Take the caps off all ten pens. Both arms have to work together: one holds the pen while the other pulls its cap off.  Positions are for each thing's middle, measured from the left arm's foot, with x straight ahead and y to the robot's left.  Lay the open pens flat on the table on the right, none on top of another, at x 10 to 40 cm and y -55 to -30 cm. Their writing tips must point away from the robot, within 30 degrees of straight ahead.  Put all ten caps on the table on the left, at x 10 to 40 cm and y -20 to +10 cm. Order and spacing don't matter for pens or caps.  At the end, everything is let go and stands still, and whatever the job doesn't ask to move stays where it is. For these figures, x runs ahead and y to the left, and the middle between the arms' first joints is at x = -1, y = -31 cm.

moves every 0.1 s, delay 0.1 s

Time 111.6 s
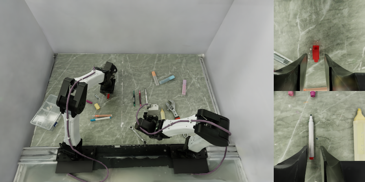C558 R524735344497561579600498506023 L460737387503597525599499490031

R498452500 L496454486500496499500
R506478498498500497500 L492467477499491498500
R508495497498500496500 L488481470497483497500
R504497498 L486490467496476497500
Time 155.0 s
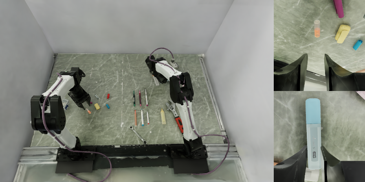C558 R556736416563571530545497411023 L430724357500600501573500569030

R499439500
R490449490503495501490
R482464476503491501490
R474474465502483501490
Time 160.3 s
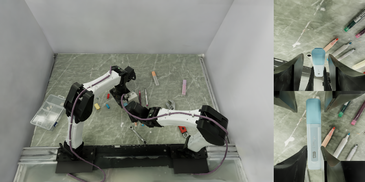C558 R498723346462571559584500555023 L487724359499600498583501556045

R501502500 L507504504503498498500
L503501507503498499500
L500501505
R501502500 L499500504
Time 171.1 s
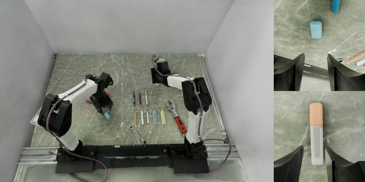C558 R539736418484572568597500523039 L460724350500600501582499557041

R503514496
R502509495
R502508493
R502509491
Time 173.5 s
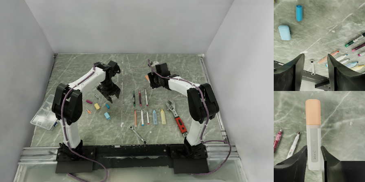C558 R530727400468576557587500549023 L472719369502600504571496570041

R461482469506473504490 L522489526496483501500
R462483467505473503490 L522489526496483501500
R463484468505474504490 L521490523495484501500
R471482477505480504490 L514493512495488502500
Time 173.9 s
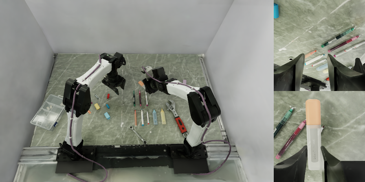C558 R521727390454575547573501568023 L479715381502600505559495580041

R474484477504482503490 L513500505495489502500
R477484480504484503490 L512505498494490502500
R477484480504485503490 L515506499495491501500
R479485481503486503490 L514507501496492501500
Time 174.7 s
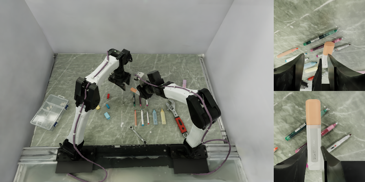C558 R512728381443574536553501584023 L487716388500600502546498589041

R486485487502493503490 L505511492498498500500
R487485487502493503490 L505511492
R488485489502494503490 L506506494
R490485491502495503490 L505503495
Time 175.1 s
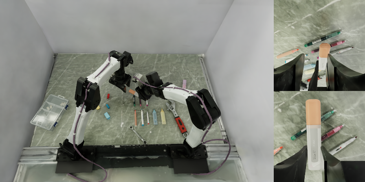C558 R510728379441574533550501587023 L488719386499600500545500590041

R492485493502496503490 L503501495
R493486493502497502490 L502499495
R493486494502497502490 L501499495
R493486494502497502490 L501498495
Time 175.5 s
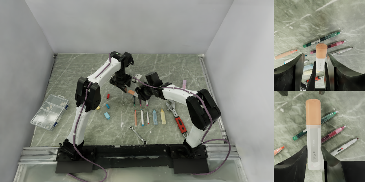C558 R509727378440574532548501587023 L488720386499600501544500590041

R495487495502497502490 L501498494
R497492496 L501497495
R500498498 L502496496
R501502498 L503493499
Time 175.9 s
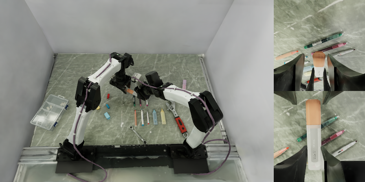C558 R508723377438571533546499589023 L488722385499600499544501590041

R501503498 L502492500
R500503500 L501493500
L501494500
L500497500
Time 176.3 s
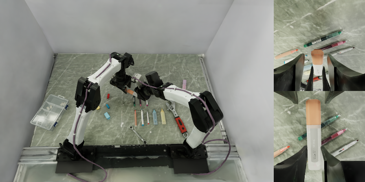C558 R508724376438572532546500589023 L489720385500600501544500590041

hold
L500502500
L499502500
L499502500
L499502500
L499502500
L499502500
L499502500
L500502500
L500502500
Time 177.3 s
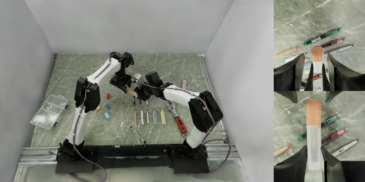C558 R508724376438572532546500589023 L489719385501600501544499590041

hold
R499498501 L499502500
R499498501
R499498501 L508514496
R499498501 L517526493500500499500
R499498501 L517526493
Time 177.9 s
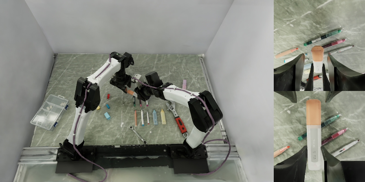C558 R508724376438572532546500589023 L489721384500600500544500590041

R500498501 L517518496
R500498501 L514508502502499497500
R500498501 L508505504
R500498501 L505504502
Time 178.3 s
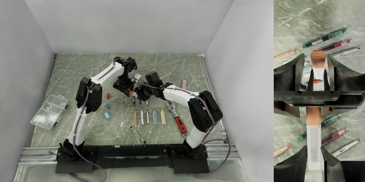C558 R508724376438572531546500589023 L493726383501600500545499589041

R500498501 L503504501
R500498501 L502504500
R500498501 L502504500500500500493
R500498501 L501505500500500500493
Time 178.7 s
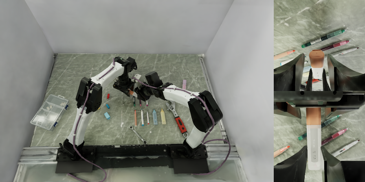C558 R508724376438572531546500589023 L494726383501600500544499590041

R500498501 L501505500500500500460
R500498501 L501504500500500500464
R500498501 L501502500500500500476
R500498502 L501502499499500501478
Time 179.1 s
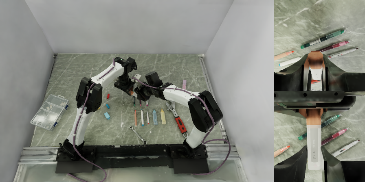C558 R508724376438572531546500589023 L494727383502600501544498590023

R504499499498501499490 L496499501500500502478
R507499496496501497490 L491496504501499504478
R514498491494502494490 L484492509502498507490
R520497487491503491490 L476487513504497509490
R527495482489504489490 L468484517505497512490
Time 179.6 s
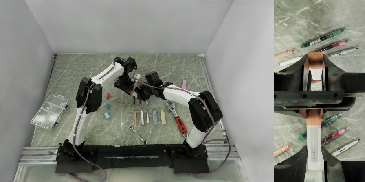C558 R508723376439573531546501589023 L494726383501600501544499590023

R533495475487504487490 L461483519506496514490
R536495472487504487490 L452488524506496514490
R539497469487503488490 L443494528505496514490
R544504475488506489490 L436502518505496514490
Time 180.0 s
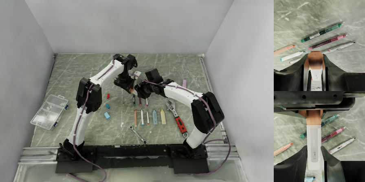C558 R508718376440574530546501589023 L494721383502600501544498590023

R549508481489510490490 L428505510506496515490
R546510484490509490490 L428506511507495516490
R539512492494514494490 L449495499507499508490
R534516495496519496490 L472485492509503501490
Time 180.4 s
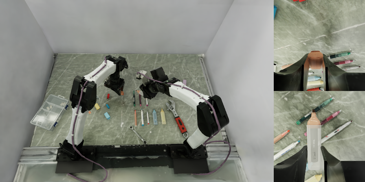C558 R518717375446578531552502585023 L476727383491599497537507593023

R536518499497525497490 L477485480507505499490
R536513506500529499490 L473486477506504498490
R534507513503531500490 L474489479506504497490
R534507515504532501490 L471493479505503497490
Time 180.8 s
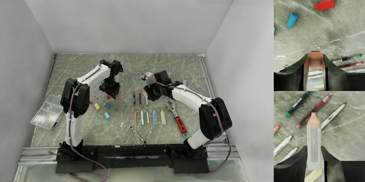C558 R526721374454580539567502574023 L470726374490600499540505592023

R534507515504532501490 L471494479505503497490
R535508515504532501490 L473494478504503496490
R535508515504533501490 L475494477504503496490
R535508514505533502490 L475494477504503495490
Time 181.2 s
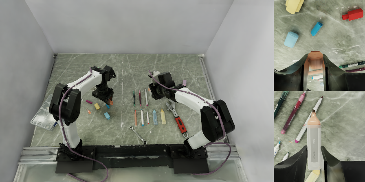C558 R533722378465578552584501555023 L461726364492600499540504591023

R534512513505533502490 L475496476503503495490
R532516511505533502490 L474497475503503496490
R526521508505533501490 L475497475502504496490
R521526506505533501490 L475498474502504496490
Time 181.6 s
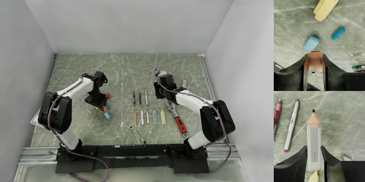C558 R539724382479574563595501531023 L453727355495600499541503591023

R517532503503525500490 L477505477502504496490
R513537499501517499490 L479512479502504496490
R511530497500511499490 L486510488502504497490
R509526497500507499490 L493514497502504497490
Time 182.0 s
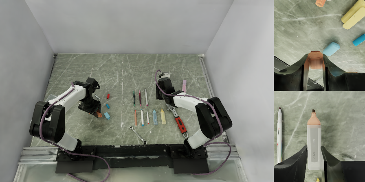C558 R542730384491572569599501512023 L447729346497600497541503591023

R507522498500505499490 L498515505504503498490
R507523496500504498490 L498518506504502498490
R508525494498504497490 L497517505502502499490
R509520493498504497490 L497515505
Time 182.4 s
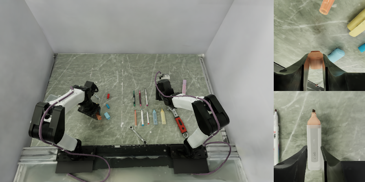C558 R542735385492570571600502509023 L446734344499600499543502590023

R508516493498504497490 L498513506
R508513492498504498490 L498512505
R508513491497504497490 L497511504
R509514490497504497490 L497511503
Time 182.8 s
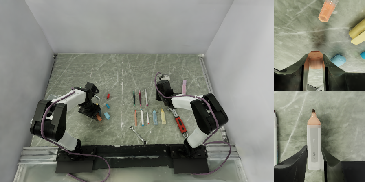C558 R542735386492570571600503508023 L446738345500600499543501590023

R509514490497503497490 L497511502
R509513491497503497490 L497509502
R506510494497502498490 L497506502
R503504499 L497503503
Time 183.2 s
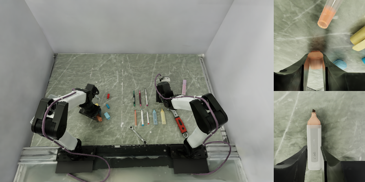C558 R544738384495571570600501506023 L446741345500600499543501590023

L497502502
L496502501
L496502500
L497502500
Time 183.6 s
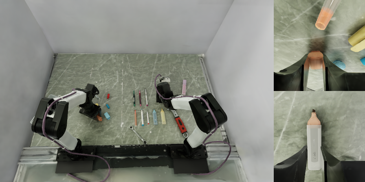C558 R545739383496572570600500505023 L446741345500600500544500590023

L498501499
hold
hold
hold
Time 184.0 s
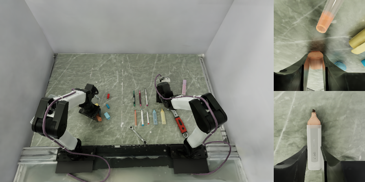C558 R545739383496572570600500505023 L445742345500600499544501590023

R500499500500500500514 L500499500500499500520
R500499500500500500513 L500499500500499500520
R500478500500500500513 L500480500500499500519
R500456500 L501460500
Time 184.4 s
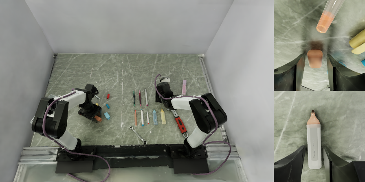C558 R545739383496572569600500505035 L445742345500600499545501590040

R500439501 L501445502
R498426504503500501500 L502436504
R511449505502501501500 L501453500
R526479503498502499500 L500474493
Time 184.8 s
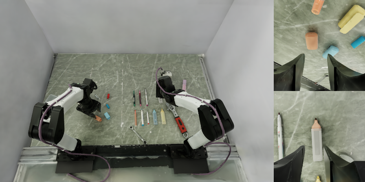C558 R543723385495570571600501505035 L445729348500600503545497589041

R539502503495504498500 L499489491496500501500
R543507507496505498500 L500493494
R539505509498504499500 L501493499
R536506511498503499500 L502493501
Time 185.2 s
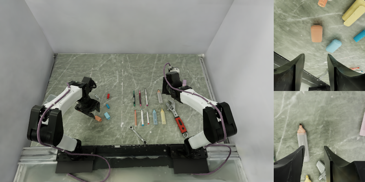C558 R555721388502571570600501497035 L445726345500600499545501589041

R536507512499503499500 L502493503
R536507515499503500500 L502494503
R535503518501503500500 L501497502
R535499521503502501500
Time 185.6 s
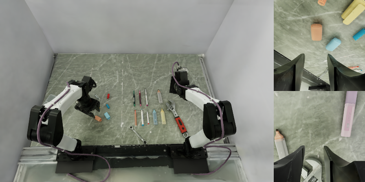C558 R568724390508574566599499489035 L445724346500600499545501589041

R534496524504502501505
R533493526505502501505
R522491523506500500500
R516497520506500500500
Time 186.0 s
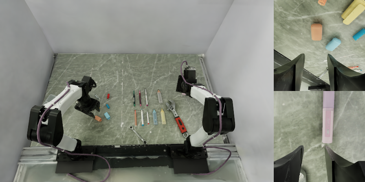C558 R580727393513576564598499481039 L445724346500600499544501590041

R511501518505499500500
R512504517505500500500
R511504515504500500500
R508502514505500500500
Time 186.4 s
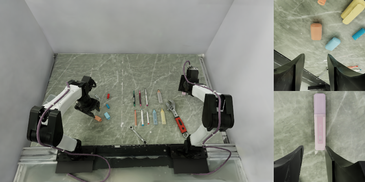C558 R584730395515576564598499479039 L445724346500600500544501590041

R504500513506499500500
R502502512505499500500
R502504510505499500500
R502506507503499500500
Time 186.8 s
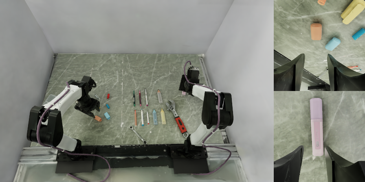C558 R586731398516574565597499478039 L445724346500600500544500590041

R503508505503499500500
R503507503
R502505502
R501503501
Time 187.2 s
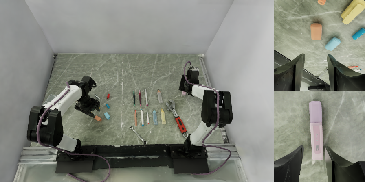C558 R586733399516573566597500477039 L445724346500600500544500590041

R500502501
R500502500
R500502500
R500502500
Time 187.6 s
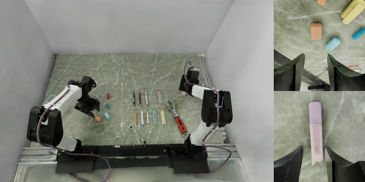C558 R587733399516573567597500477039 L445724346500600500544500590041

hold
hold
hold
hold
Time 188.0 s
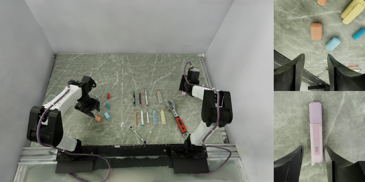C558 R587733400515572568598500478039 L445724346500600500544500590041

hold
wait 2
R502511499500499500500
R505521500501498500500
R504523500
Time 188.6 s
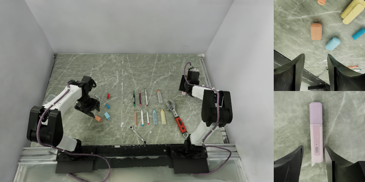C558 R587735399515572568598500479039 L445724346500600500544500590041

R503517501
R500503506503499500500
R499500504
R499500502
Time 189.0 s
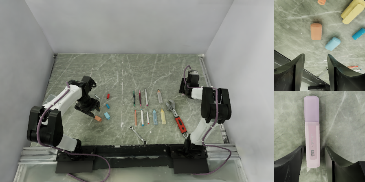C558 R588740399514572568598500479039 L445724346500600500544500590041

hold
hold
hold
R499500500500500500461
R499501500500500500461
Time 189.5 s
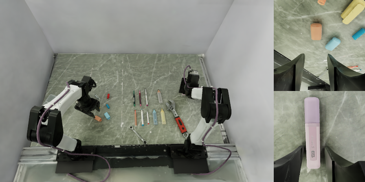C558 R588740399514571568598500480034 L445724346500600500544500590041

R499486500500500500473
R499471500499500500478
R500456500499500500478
R500457501500500500478
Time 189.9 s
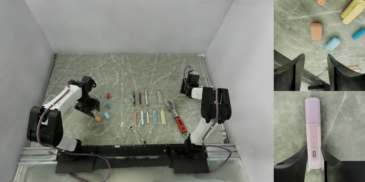C558 R588740399514573567598500480023 L445724346500600500544500590041

R500446505
R500444504
R500449502
R487459495502496500490
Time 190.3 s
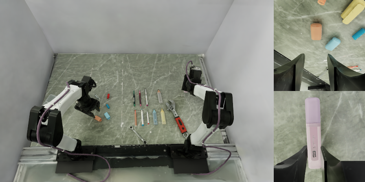C558 R588729399514573567598500480023 L445724346500600500544500590041

R474472486502493500490
R464483478500487500490
R456490473500483500490
R455494471499481499490 L508498503
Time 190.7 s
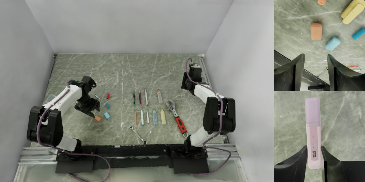C558 R583723396510572569599500486023 L445724346500600500544500590041

R456494472500480499490 L516496507500501500500
R456492473501479500490 L528493513500502500500
R457492473501479500490 L535490520501501500500
R457492473501479500490 L539488524501501500500
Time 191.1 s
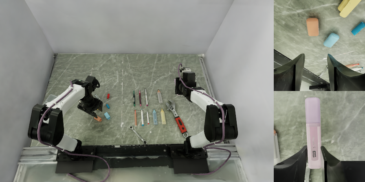C558 R570723388497573568600500505023 L450724347500600500548501588041

R456493473501479500490 L539488522
R456494472501479500490 L538488520499499500500
R457495472501479500490 L537488519498499500500
R458495471501479500490 L538488518498500500500
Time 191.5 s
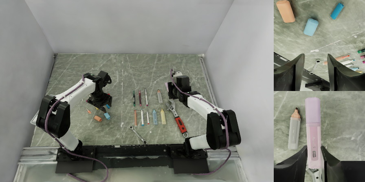C558 R557723381483573567597500525023 L463721353500600501551499586041

R458495472501479501490 L538488518498500500500
R458495471501479501490 L538489517498500500500
R458495471501479501490 L538489516498500501500
R458495471501480500490 L538489516498500501500
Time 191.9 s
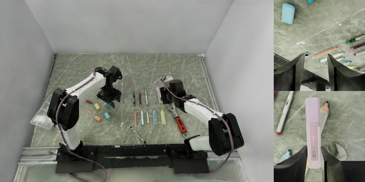C558 R545724373469572562590500544023 L475718360500600502554498584041

R459495471501480500490 L538489515497501501500
R459495471501480501490 L537490515497501501505
R462496472500481501490 L534490513497501501505
R473495479500486501490 L523493508497500501500
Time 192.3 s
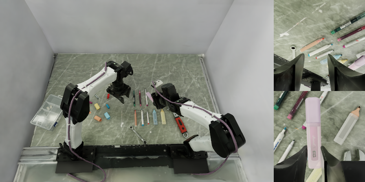C558 R532724365458572554579500561023 L488714366501600502557498582044

R476494482501487501490 L519500502496500502500
R478494484501489501490 L515504498496499502500
R477495484501488501490 L517507499497499501500
R478495486501489501490 L516508499
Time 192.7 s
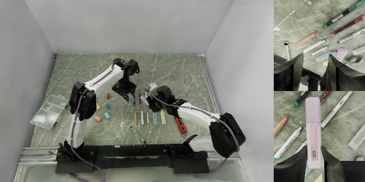C558 R526725361452572549572501569023 L494714368500600501559499581045

R482495489501491501490 L513508499
R484495492501493501490 L510506500
R485494493501494501490 L508506501
R485494494501494501490 L508507501499499499500
